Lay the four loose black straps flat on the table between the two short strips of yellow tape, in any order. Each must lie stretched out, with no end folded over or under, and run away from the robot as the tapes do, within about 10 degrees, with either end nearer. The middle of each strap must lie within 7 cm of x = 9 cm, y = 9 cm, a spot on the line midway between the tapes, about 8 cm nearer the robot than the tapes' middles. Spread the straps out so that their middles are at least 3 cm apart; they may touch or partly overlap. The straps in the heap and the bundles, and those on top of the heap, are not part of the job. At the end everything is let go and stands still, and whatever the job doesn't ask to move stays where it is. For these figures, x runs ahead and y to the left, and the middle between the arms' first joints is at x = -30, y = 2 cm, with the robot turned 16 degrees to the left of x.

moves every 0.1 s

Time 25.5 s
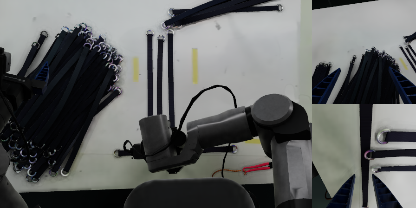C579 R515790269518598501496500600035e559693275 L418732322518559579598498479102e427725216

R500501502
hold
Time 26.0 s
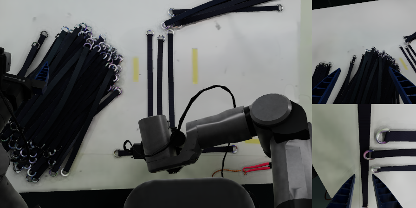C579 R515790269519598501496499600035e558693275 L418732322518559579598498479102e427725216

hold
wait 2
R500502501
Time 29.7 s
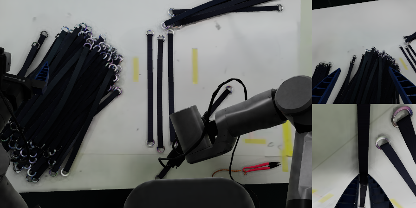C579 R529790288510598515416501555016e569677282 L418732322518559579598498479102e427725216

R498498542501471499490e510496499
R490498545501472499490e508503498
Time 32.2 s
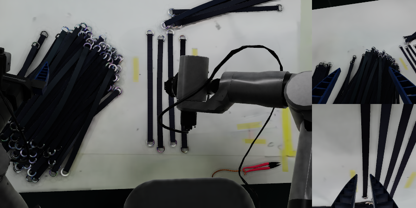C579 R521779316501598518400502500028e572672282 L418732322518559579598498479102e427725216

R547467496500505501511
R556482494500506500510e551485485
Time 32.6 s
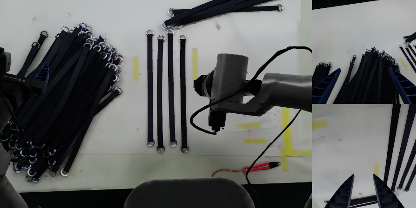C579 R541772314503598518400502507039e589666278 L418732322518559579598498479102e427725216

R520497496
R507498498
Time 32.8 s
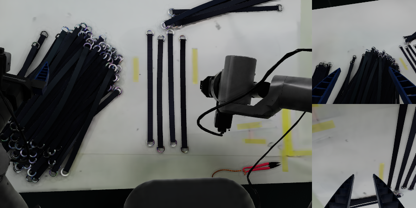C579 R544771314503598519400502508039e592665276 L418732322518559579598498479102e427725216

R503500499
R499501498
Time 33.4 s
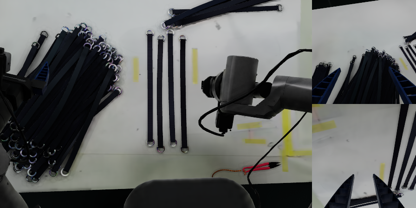C579 R544771314503598519400501508039e592665276 L418732322518559579598498479102e427725216

hold
hold
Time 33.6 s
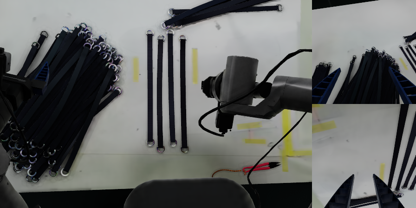C579 R544771313503598519400501508039e592665276 L418732322518559579598498479102e427725216

hold
hold
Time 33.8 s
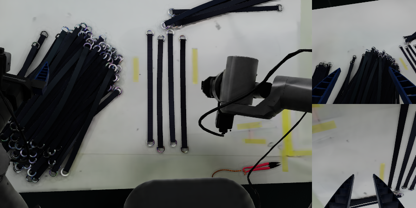C579 R544771313503598519400501508039e592665276 L418732322518559579598498479102e427725216

hold
hold
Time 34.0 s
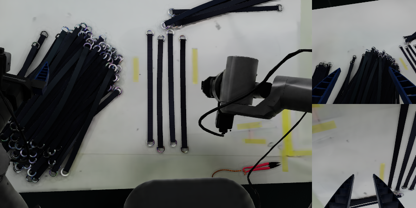C579 R544771313503598519400501508039e592665276 L418732322518559579598498479102e427725216

hold
hold
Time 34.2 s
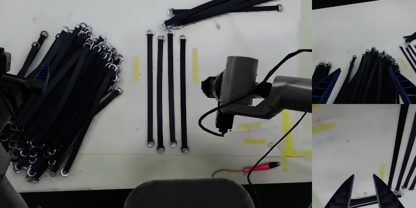C579 R544771313503598519400501508039e592665276 L418732322518559579598498479102e427725216

done
